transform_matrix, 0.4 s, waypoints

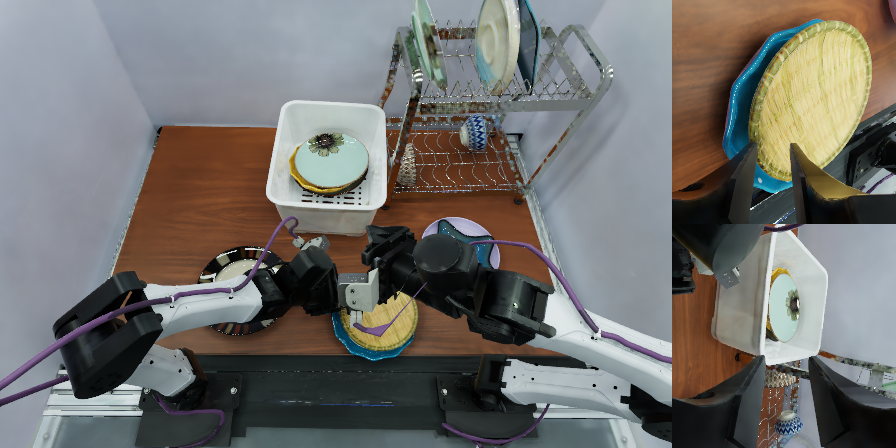R 201 -44 308, 59 70 -41, 49 10 87, 35. L 173 -3 65, 35 -55 -76, -1 -81 59, 27. Camera -114 27 875, 52 -2 -85, 0 -100 2
right matrix: -0.646 0.487 0.587 0.201 0.708 0.096 0.699 -0.044 0.284 0.868 -0.407 0.308; gripper: 0.035
left matrix: 0.937 -0.010 0.348 0.173 0.197 -0.809 -0.554 -0.003 0.287 0.587 -0.756 0.065; gripper: 0.027

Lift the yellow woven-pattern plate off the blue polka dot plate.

right matrix: -0.638 0.480 0.603 0.175 0.722 0.099 0.685 -0.055 0.269 0.872 -0.409 0.296; gripper: 0.036
left matrix: 0.941 0.006 0.337 0.171 0.196 -0.824 -0.531 -0.014 0.274 0.566 -0.777 0.032; gripper: 0.026
